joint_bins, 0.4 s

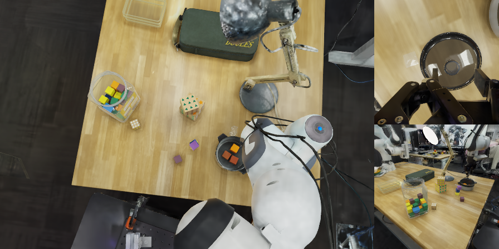R joints -26 35 1 -118 -2 153 -14, 529 -254 83, -1 -1 -100, 20 98 -1, 53. Camera 311 3 1109, 19 6 -98, 31 -95 0

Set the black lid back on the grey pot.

128 128 128 128 128 128 128 155
